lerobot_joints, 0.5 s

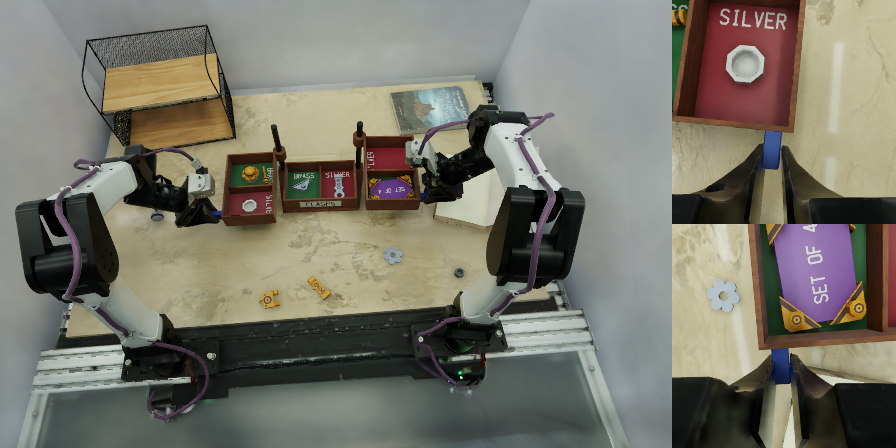R joints -9 92 73 -72 -40 -92, 287 -266 141, 8 64 -76, 99 -14 -1, 13. L joints 5 100 63 -52 52 90, 309 218 85, 7 -79 -60, -100 -9 0, 14. Camera -166 -35 902, 47 -3 -88, -8 -100 -1
{"right_j1.pos": -9.4, "right_j2.pos": 92.0, "right_j3.pos": 72.7, "right_j4.pos": -71.7, "right_j5.pos": -40.3, "right_j6.pos": -91.8, "right_grip.pos": 14, "left_j1.pos": 5.4, "left_j2.pos": 100.0, "left_j3.pos": 63.1, "left_j4.pos": -52.2, "left_j5.pos": 52.5, "left_j6.pos": 89.6, "left_grip.pos": 15}

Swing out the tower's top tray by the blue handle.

{"right_j1.pos": -10.7, "right_j2.pos": 93.7, "right_j3.pos": 74.7, "right_j4.pos": -72.8, "right_j5.pos": -40.2, "right_j6.pos": -92.2, "right_grip.pos": 0, "left_j1.pos": 4.9, "left_j2.pos": 99.8, "left_j3.pos": 62.7, "left_j4.pos": -52.5, "left_j5.pos": 53.5, "left_j6.pos": 89.0, "left_grip.pos": 0}
